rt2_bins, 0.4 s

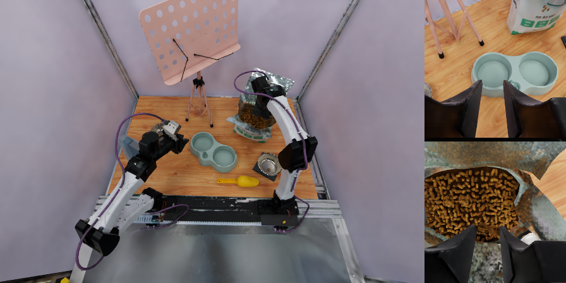R 412 -226 221, 48 -27 -84, -46 -89 2, 32. L 251 155 250, 77 -59 -26, -61 -79 0, 30. Camera -177 9 941, 51 2 -86, 2 -100 -1

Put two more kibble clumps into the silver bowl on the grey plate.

0 128 128 129 128 127 128 175 128 128 128 128 128 128 165
